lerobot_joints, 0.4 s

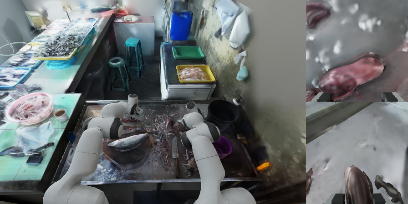R joints 15 77 -30 -68 0 162 104, 797 -416 37, 38 -41 -83, -73 -69 0, 28. L joints -8 64 -4 -71 5 127 56, 694 191 35, -14 3 -99, -41 -91 3, 53. Camera -86 -12 1129, 68 2 -73, 4 -100 1
{"right_j1.pos": 15.2, "right_j2.pos": 76.7, "right_j3.pos": -29.6, "right_j4.pos": -67.9, "right_j5.pos": 0.4, "right_j6.pos": 161.6, "right_j7.pos": 104.0, "right_grip.pos": 36, "left_j1.pos": -7.9, "left_j2.pos": 64.0, "left_j3.pos": -4.1, "left_j4.pos": -71.2, "left_j5.pos": 5.1, "left_j6.pos": 126.8, "left_j7.pos": 56.0, "left_grip.pos": 69}

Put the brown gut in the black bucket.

{"right_j1.pos": 15.4, "right_j2.pos": 76.5, "right_j3.pos": -29.9, "right_j4.pos": -68.0, "right_j5.pos": 0.3, "right_j6.pos": 161.7, "right_j7.pos": 104.0, "right_grip.pos": 40, "left_j1.pos": -5.7, "left_j2.pos": 59.9, "left_j3.pos": -7.2, "left_j4.pos": -77.1, "left_j5.pos": 10.3, "left_j6.pos": 131.0, "left_j7.pos": 73.9, "left_grip.pos": 71}
